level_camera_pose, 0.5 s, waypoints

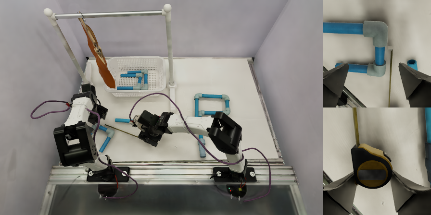R -41 927 336, -35 93 12, 39 3 92, 54. L -332 886 401, -29 96 4, 41 8 91, 85. Camera 967, 0 87 49, 100 0 0
R490732334465593512539503592054 L417722350471596504541508591085

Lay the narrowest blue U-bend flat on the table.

R484729337461590517541500591030 L419720354477597509540501591086
